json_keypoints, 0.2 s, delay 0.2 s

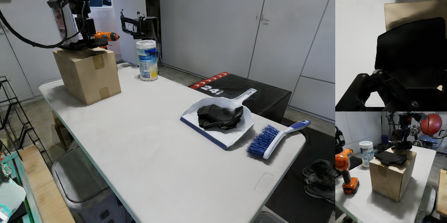R 487 252 262, 1 -3 -100, 4 100 -3, 71. Camera 165 -593 434, 57 62 -54, 73 -69 -3
{"arm": {"points": [486.6, 255.5, 382.2, 485.6, 206.7, 263.5, 489.3, 297.7, 261.0]}}

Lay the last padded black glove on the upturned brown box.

{"arm": {"points": [486.0, 262.8, 364.2, 485.0, 236.7, 244.4, 484.9, 287.3, 244.1]}}
